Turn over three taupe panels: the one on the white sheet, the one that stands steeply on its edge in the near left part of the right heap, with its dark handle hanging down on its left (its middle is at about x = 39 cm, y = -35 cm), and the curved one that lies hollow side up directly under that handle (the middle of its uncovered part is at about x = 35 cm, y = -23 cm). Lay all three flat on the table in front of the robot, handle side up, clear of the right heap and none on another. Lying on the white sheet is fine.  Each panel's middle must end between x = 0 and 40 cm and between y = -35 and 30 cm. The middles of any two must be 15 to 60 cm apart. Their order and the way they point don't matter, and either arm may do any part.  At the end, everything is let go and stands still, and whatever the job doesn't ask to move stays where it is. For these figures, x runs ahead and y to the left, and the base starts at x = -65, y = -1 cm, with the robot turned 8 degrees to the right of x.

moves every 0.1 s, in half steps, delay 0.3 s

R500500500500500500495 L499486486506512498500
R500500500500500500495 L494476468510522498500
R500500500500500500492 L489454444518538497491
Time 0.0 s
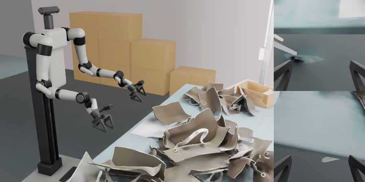C520 R460699616566564459466477409089e353649668 L511702749573567486463521410089e399648782

R500500500500500500495 L487434434524548495491
R496476489502502495493 L488422432527552493491
R492452480504504490495 L486424439529552493500
R481414464505508481492e475510508 L479422437529550493493
R474394461510508477495e472512511 L478420440531550492495
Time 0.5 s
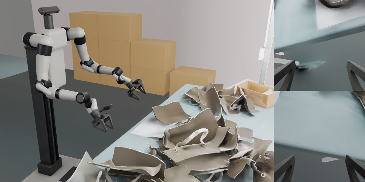C520 R460698615566563459465478409077e352649668 L508691734568568472436536432079e404642790

R469390465515508477493 L477416436531550492493
R472392472515508477495 L477412438531548492500
R474388472511508478492 L472408436533546491493
R472388472511508478495 L470406435532546489495
R473384476513506478493 L466402432532546489493
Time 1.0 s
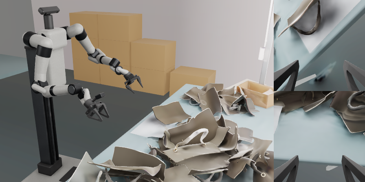C520 R454671605574552459455493411065e348650669 L500672716556573461417552479067e417624797

R473380474511506478495 L466402430533546487500
R474374478509506479492 L460398426535544486493
R473370481506506478495 L453398420537544485495
R473378487503506480492 L451402420536540483493
R470386490502506482495 L456408427535536484500
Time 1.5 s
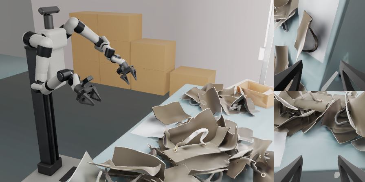C520 R445643597579543457449510415052e350650669 L489651700546581465424557531056e428601793

R480416497501504487492 L467436449525524488493
R487442499501502491495 L480456465516514491495
R495476504 L491488488510504498500
R496488501e495498493
R501492504e493498494 L501504502
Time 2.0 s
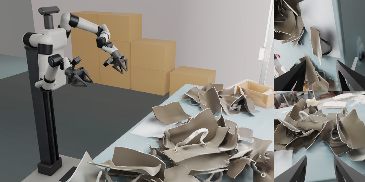C520 R439620594582534454446518418039e357647667 L478631683547584473442552563045e433582782

R497496497 L501506504
R497496497 L501506504
R497496499
R499498498
hold
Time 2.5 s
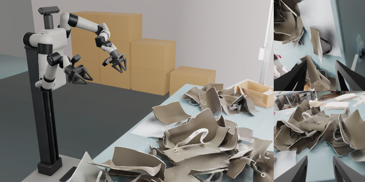C520 R439619595583533455448520417039e357647666 L478632684547585475442551564045e434580780

B505500501
B510499502
B515499504
B518499504
B519499505
B519498505
B518498505
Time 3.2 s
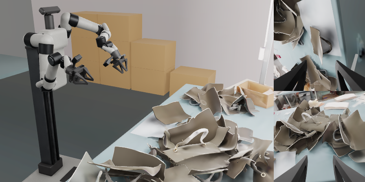C520 R442619594583534455448519417039e360647665 L481632683547585475442551564045e436581779

B518498505
B518498505
B518498505
B519498505
B519498505
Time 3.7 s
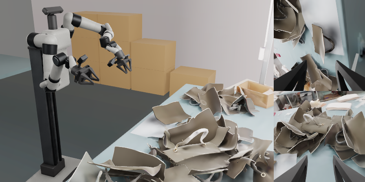C520 R450619593584534456449519416039e367647663 L488632682547585476441551563045e441581778

B519498505
B519498505
B518498505
B518498505
B518498505
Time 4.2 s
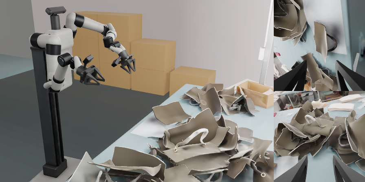C520 R457619592584534458450519416039e373647661 L494632682548585477440551562045e446581777

B519498505
B519498505
B519498505
B519497505
B518497505
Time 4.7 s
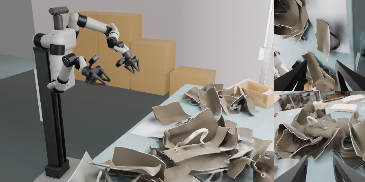C520 R464619591585534459451519415039e379647659 L499632681548585477440551561045e450581776

B518497505
B518498505
B518498505
B519498505
B519498505
